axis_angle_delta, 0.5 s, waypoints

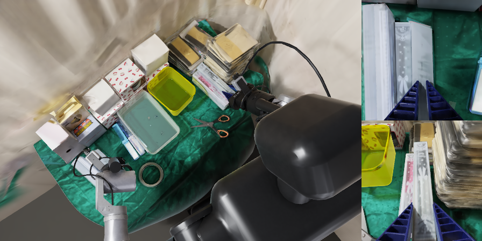R 369 -166 98, 77 20 -60, 25 -97 0, 33. L 345 401 22, 40 14 -90, 32 -95 0, 14. Camera 119 201 1145, 21 -13 -97, -51 -86 0

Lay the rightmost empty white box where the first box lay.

right position: 0.0 0.0 0.0; gripper: 2.2
left position: 0.2 0.0 0.1; rotation: 0.01 -0.95 -0.32 0.3; gripper: 1.3
